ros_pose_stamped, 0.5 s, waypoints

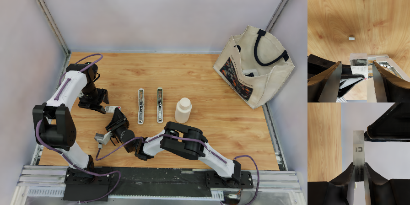R 272 200 114, 79 61 -2, 1 1 100, 15. L 284 256 136, -3 0 -100, 99 -14 -3, 49. Camera -174 10 970, 50 2 -86, 2 -100 -1
right_pose: {position: {x: 0.2721, y: 0.1999, z: 0.1142}, orientation: {x: 0.311, y: 0.642, z: 0.629, w: 0.309}}
right_gripper: {position: 0.0148}
left_pose: {position: {x: 0.2840, y: 0.2556, z: 0.1358}, orientation: {x: -0.754, y: -0.657, z: 0.012, w: 0.008}}
left_gripper: {position: 0.0487}

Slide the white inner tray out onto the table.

right_pose: {position: {x: 0.2721, y: 0.1999, z: 0.1138}, orientation: {x: 0.311, y: 0.642, z: 0.629, w: 0.309}}
right_gripper: {position: 0.0117}
left_pose: {position: {x: 0.2853, y: 0.2556, z: 0.1226}, orientation: {x: -0.730, y: -0.684, z: 0.003, w: 0.000}}
left_gripper: {position: 0.0478}
